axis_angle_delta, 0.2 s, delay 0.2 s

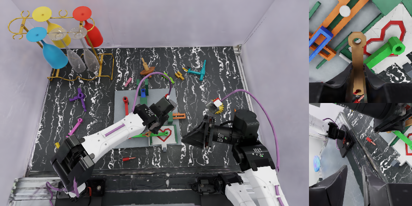R 177 -129 234, 26 93 -27, 52 -37 -77, 25. L 255 -18 71, 20 -22 -95, -67 -74 3, 14. Camera 73 -3 839, 37 -2 -93, -2 -100 1

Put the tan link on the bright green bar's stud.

right gripper: 2.4
left position: 0.4 0.3 -0.5; rotation: 0.98 0.07 -0.17 2.9; gripper: 0.0
